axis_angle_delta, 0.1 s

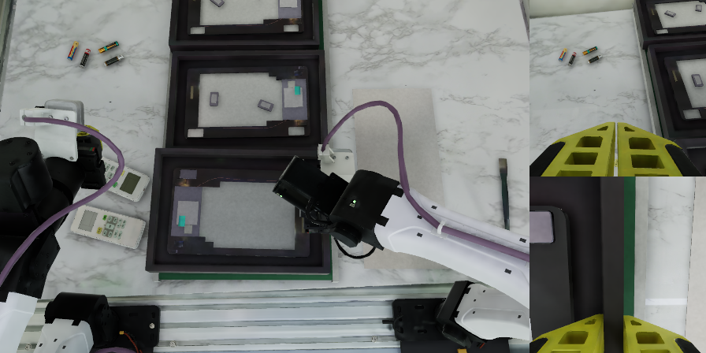R 182 -90 83, 27 4 -96, -3 -100 -5, 11. L 282 279 213, 86 -7 -51, -10 -99 -4, 0. Camera -1 -2 856, 30 2 -95, -2 -100 -3

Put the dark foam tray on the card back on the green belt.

right position: -0.5 -0.6 -2.3; rotation: -0.95 0.32 0.00 3.1; gripper: 0.0
left position: 0.0 0.0 0.0; rotation: -0.02 0.89 0.46 0.1
